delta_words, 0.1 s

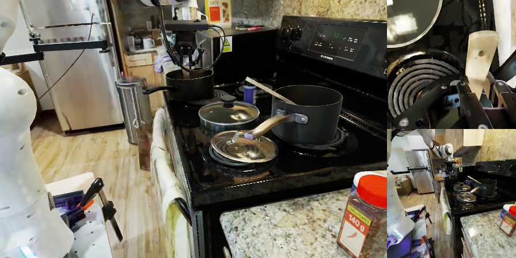R -41 223 927, -5 99 -11, -100 -5 0, 24. Camera 416, -3 44 90, 100 7 0

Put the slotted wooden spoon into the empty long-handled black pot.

R right 3 down 8 away 3 tipnear 1 cw 1 tipright 3 close 24
